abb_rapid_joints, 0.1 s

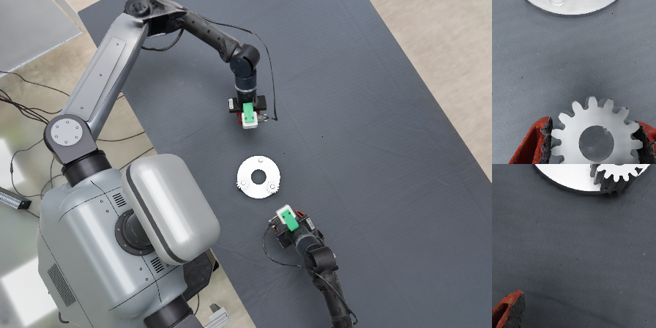R joints 17 125 -52 -14 -55 -20, 330 -168 81, -1 49 -87, 100 2 0, 70. L joints -24 139 -78 -10 65 61, 390 154 81, -22 -45 -87, -90 43 1, 42. Camera 246 -61 1231, 6 9 -99, 86 -52 0
T_ROB_R: MoveAbsJ [17.4,124.5,-52.5,-14.3,-54.5,-19.8], vmax, fine, tool0;
T_ROB_R: g_MoveTo 69.7;
T_ROB_L: MoveAbsJ [-24.2,139.0,-77.7,-9.9,64.9,61.0], vmax, fine, tool0;
T_ROB_L: g_MoveTo 41.7;

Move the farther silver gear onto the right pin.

T_ROB_R: g_MoveTo 69.9;
T_ROB_L: MoveAbsJ [-24.2,139.0,-77.7,-10.1,64.9,61.2], vmax, fine, tool0;
T_ROB_L: g_MoveTo 0.0;
